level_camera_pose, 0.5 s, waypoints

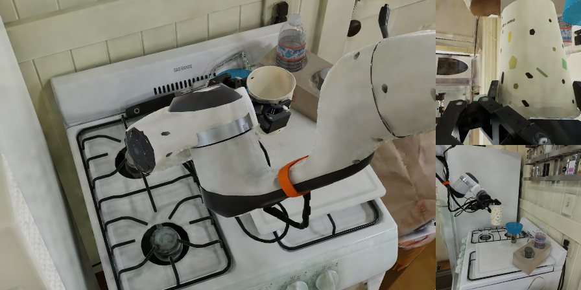R 95 798 745, 59 41 69, -75 -1 66, 81. Camera 1116, 0 79 62, 100 0 0
R524699436559541569425499566081

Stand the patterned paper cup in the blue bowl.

R524698435560542568425500566081
